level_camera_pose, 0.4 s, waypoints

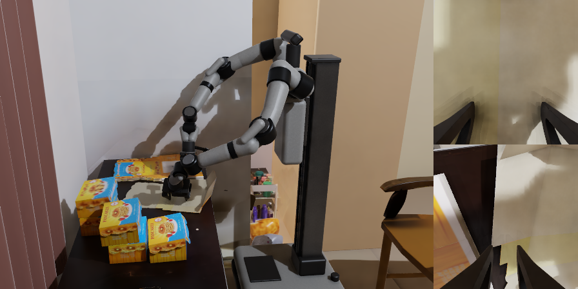R -126 775 1775, -3 96 -26, -2 -27 -96, 23. L -155 815 1604, 3 87 50, 100 2 -9, 63. Camera 830, 0 34 94, 100 0 0
R469694694497596474498473404023 L461704651503587550600502491063

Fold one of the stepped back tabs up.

R469697696496596472495471404024 L462705651504587549600500491063
